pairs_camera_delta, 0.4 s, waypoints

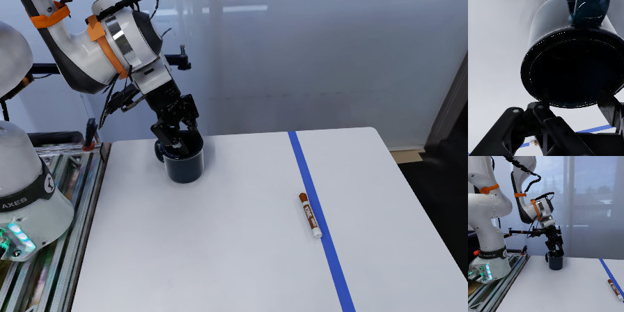R -104 -30 837, 39 78 49, 41 -62 67, 57. Camera 650, 0 -73 -68

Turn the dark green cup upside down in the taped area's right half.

position x=-3 y=-6 z=-2 rotation rx=+0.6 ry=-0.2 rz=+0.0 grip=-1
